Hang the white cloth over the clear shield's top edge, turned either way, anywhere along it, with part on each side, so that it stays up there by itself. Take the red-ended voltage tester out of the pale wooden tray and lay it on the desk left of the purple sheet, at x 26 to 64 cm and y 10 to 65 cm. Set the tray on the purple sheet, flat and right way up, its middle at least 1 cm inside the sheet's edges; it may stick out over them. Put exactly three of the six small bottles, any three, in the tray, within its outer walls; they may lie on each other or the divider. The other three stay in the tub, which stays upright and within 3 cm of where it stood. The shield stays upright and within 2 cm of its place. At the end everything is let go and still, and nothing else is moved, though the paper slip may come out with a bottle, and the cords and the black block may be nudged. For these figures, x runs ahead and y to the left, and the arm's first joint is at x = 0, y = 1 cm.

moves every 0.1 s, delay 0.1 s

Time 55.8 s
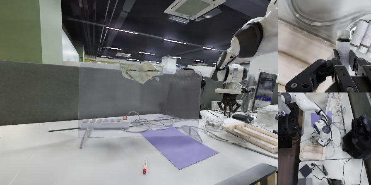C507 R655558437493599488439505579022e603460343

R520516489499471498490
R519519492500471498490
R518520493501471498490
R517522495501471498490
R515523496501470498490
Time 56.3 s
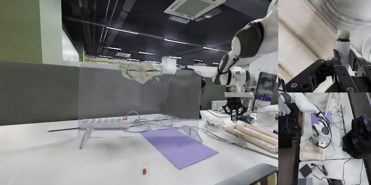C507 R663563431502599483416510553022e604460343

R513525497501476499490
R511527499502482499490
R508521501502489500490
R506521503502493501490
R505520505503495501490
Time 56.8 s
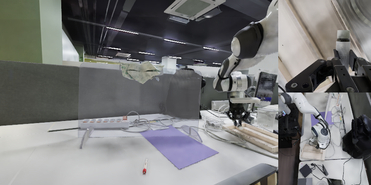C507 R667570428508598483406513532022e604461343

R505520507503497501490
R505519507503497501490
R505518508503497501490
R505514509503497501490
R505513510503498501490
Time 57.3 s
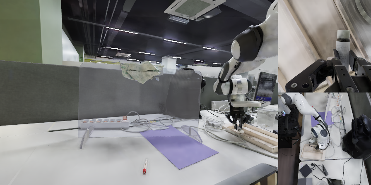C507 R668575427508598483406513530022e604464343

R505513511503498501490
R505515511503498501490
R505513511503498501490
R505510511503498501514
R504508511504498501512
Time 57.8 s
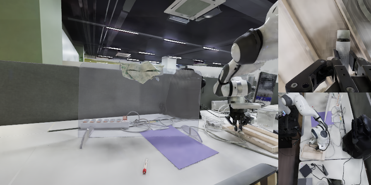C507 R668578427508598482406513530022e605466344

R504506510504498501512
R503505510503498501505
R503506509503498501500
R503505508503498501500
R503505505
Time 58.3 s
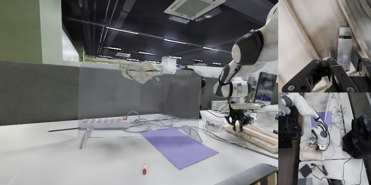C507 R669579429508598484405512529035e606467343

R502503503
R500501502
hold
hold
hold
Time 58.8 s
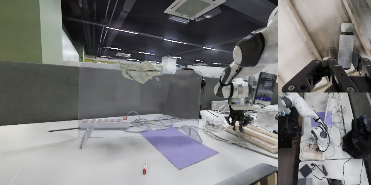C507 R669580430508599486405511529035e607468343

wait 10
R500500498
R500500498
R500486498
R500472498
R497460500499503500500
R493452500499505501500
R487456501499513502488
R482462503499521503488
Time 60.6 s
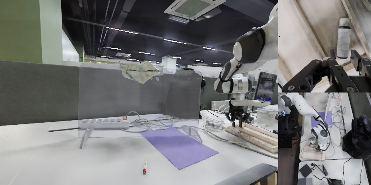C507 R669571432508599487405512530033e606465343

R478470505500525504481
R476475510501527504490
R475479513501528505482
R474481515502529505491
R474483517502529505490
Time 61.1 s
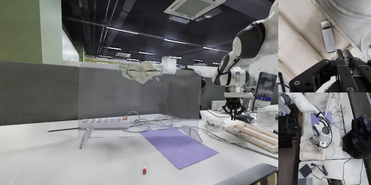C507 R662561435502599487417509556007e605462343

R474487518502529505500
R473490519502529505500
R473494520502529505500
R480498515501521504500
R482500514501519504500
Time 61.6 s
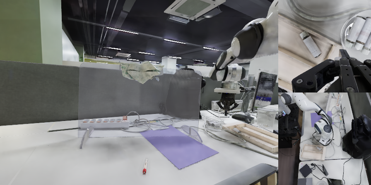C507 R654556441495599490440505580000e604462343

R483501514501518504500
R483501514501518504500
R485500512501514504500
R486500510501512504500
R487499509500511504500
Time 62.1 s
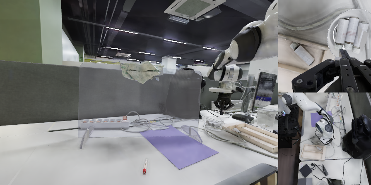C507 R649557445491599493456503590000e603464344

R487499509501511504500
R487499510501511504500
R487500510501511504500
R488500509501510503500
R491500508501507503500
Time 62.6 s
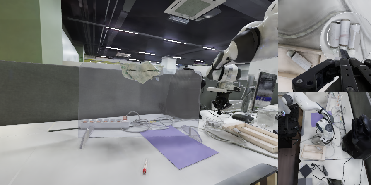C507 R646557447489599494466502594000e603465344

R493500506501505503500
R495500506501504503500
R495500505501504503500
R496500505501503503500
R497500503
